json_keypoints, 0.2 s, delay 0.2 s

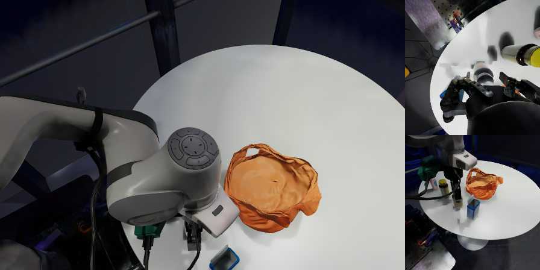R 387 -128 64, -1 1 -100, 54 84 0, 85. Camera 286 -314 770, 30 44 -85, 83 -55 0
{"arm": {"points": [388.1, -129.2, 184.2, 358.9, -172.7, 64.0, 415.8, -83.9, 64.3]}}

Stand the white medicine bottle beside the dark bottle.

{"arm": {"points": [379.6, -132.6, 287.4, 350.9, -176.8, 167.4, 408.1, -88.1, 167.4]}}
